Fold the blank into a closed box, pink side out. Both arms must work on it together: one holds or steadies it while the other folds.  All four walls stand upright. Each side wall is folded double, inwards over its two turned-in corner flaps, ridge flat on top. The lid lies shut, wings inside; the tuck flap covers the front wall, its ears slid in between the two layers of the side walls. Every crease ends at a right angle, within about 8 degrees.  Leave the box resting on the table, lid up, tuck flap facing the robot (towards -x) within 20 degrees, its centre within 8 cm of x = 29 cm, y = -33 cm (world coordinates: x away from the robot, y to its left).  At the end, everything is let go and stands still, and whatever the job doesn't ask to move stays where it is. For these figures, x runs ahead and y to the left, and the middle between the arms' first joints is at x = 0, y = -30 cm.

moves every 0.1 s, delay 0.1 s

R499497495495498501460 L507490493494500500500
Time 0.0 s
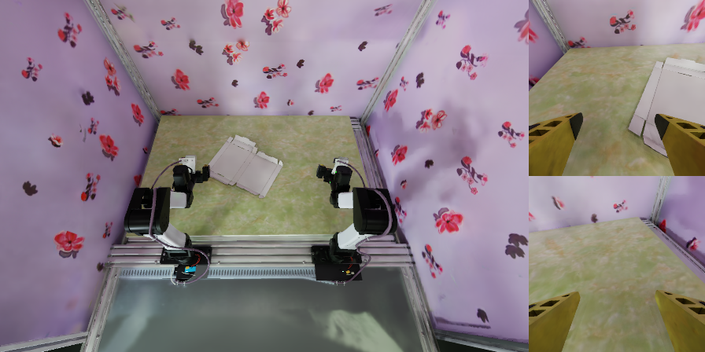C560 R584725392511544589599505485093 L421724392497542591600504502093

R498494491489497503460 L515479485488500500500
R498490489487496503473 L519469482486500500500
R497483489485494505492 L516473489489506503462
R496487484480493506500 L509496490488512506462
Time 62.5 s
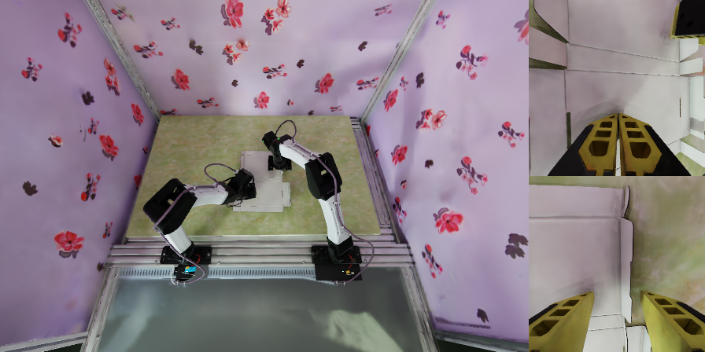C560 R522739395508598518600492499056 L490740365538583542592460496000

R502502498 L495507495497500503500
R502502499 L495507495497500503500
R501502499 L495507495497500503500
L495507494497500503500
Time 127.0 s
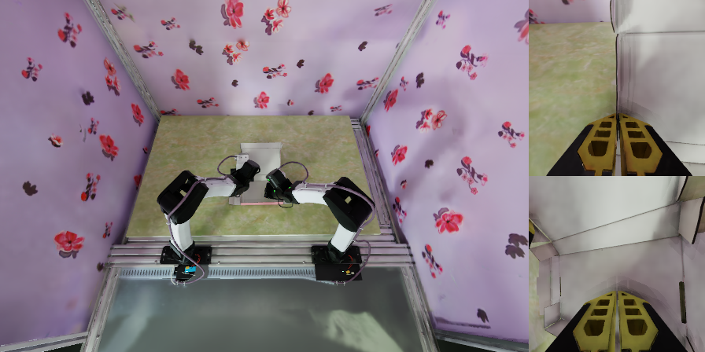C560 R507739365463582543592540501000 L476729392491557582600504508001

R505508496498500497500 L503486493524501503499
R505508496498500497500 L503488496518500503499
R505508495498500497500 L502492499511500504499
R505507496498500497500 L502496505500500504499
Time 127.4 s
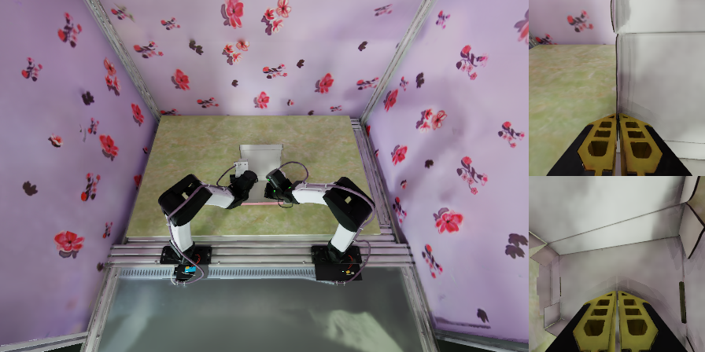C560 R507739365463582543592540501000 L476726389492541591600502507001

R505508496498500497500 L502499508492500504499
R505508496498500497500 L502500509485500504499
R505508496498500497500 L504501509480501504499
R505508495497500497500 L504502507478502503499
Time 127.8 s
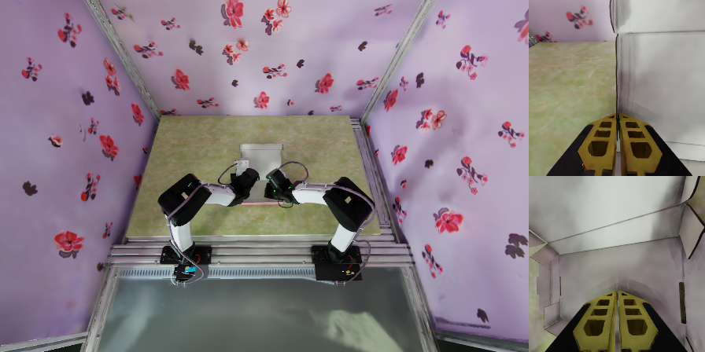C560 R507739365464582543592540501000 L476727390490547588600504509001

R505508495497500497500 L503502505477502502499
R504508495497500498500 L502503503477502502499
R504508495497500498500 L502503503477502502499
R504508495497500498500 L502504503477502502499
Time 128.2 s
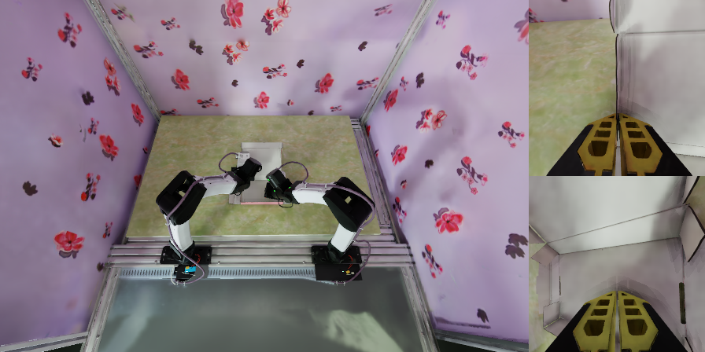C560 R507739365464582544592540501000 L477727392490565575600507507001

R504508494497500498500 L502506505478502502499
R504508494497499497500 L501508506478501502499
R504508494497499497500 L501508505478501502499
R504508494497500498500 L501508504478501502499
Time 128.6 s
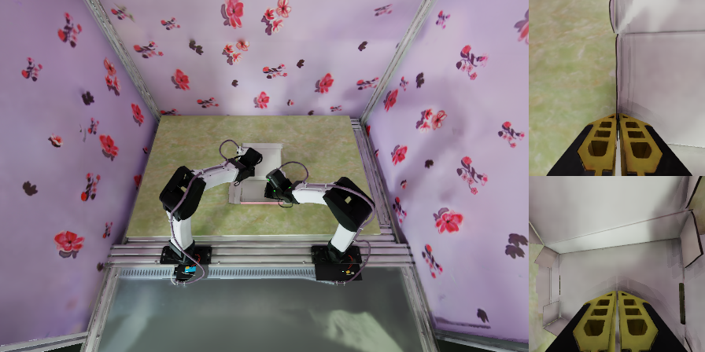C560 R508739365464582544592540501000 L477729393490580559600508505001

R504508494497500498500 L501508503477501501499
R504508494497499498500 L501508502477501501499
R504508494497499498500 L501508501477501501499
R504508494497499498500 L500508500477502501499
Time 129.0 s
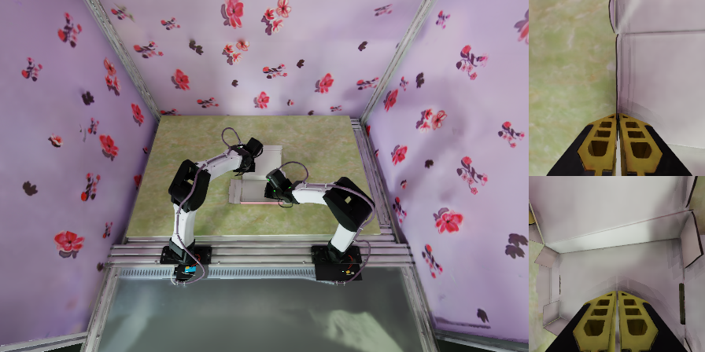C560 R508739365464582544592540501000 L477731394489591540599511503001

R504508494497500498500 L501508500477501500499
R504508494497500498500 L501505500484501499499
R504508494497499498500 L501503499490501499499
R504508494497499498500 L501499498500501499499
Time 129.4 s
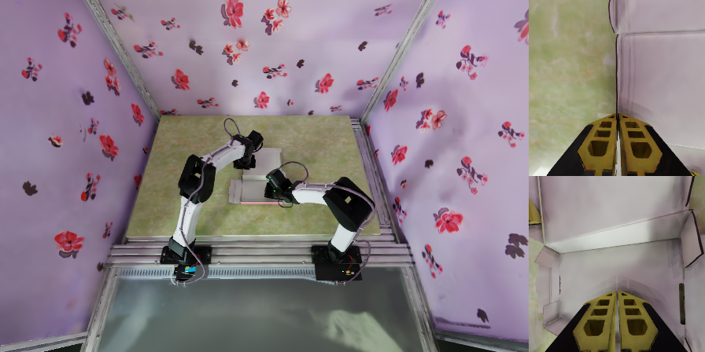C560 R508739365464582544592540501000 L477733394489597522599511501001

R504508494497499498500 L501496497507501500499
R504508494497500498500 L501495496512501500499
R504508494497499498500 L499493496515500501499
R504508494497499498500 L499494497516500502499
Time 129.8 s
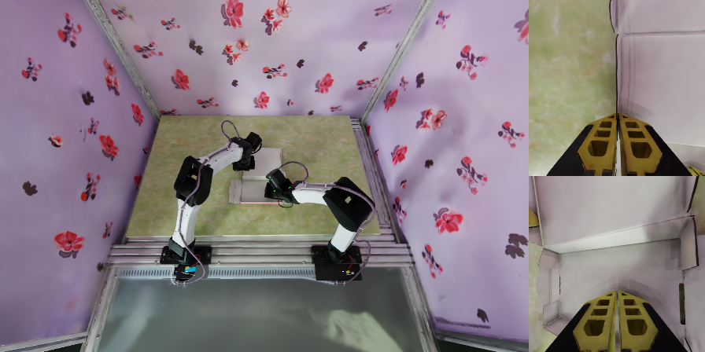C560 R508739365464582544592540501000 L477732392492596527600508501001

R504508494497499498500 L499493500518500502499
R504508494497500498500 L499493503519500502499
R504508494497500498500 L499493501519500503499
R504508494497499498500 L499493500519499503499
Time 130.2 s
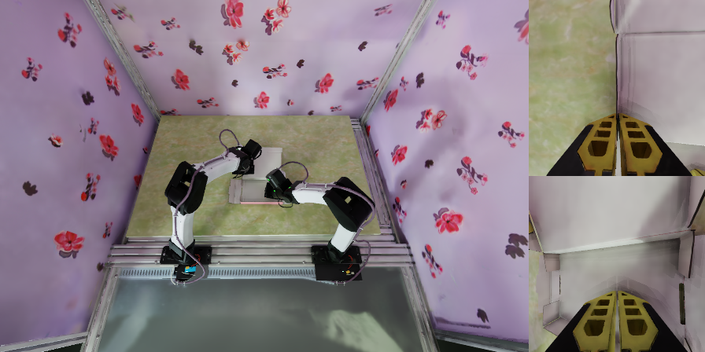C560 R508739365464582544592540501000 L477730390493590543600507502001

R504508494497499498500 L499493498518499503499
R504508494497499498500 L499495499513499503499
R504508494497499498500 L499497500507499503499
R504508494497500498500 L499498501503500503499
